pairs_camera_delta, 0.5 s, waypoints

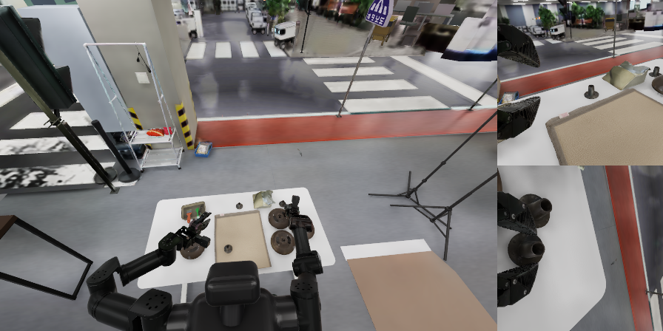R 319 304 1445, 15 -10 98, 98 15 -13, 41. L -245 319 1208, 40 -26 88, -21 91 37, 45. Camera 1278, 0 -69 -73

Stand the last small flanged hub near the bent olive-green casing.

R: position x=-4 y=-29 z=-47 rotation rx=+0.1 ry=-0.1 rz=-0.2 grip=+1 | L: position x=+0 y=+0 z=+0 rotation rx=+0.0 ry=+0.1 rz=-0.1 grip=+1
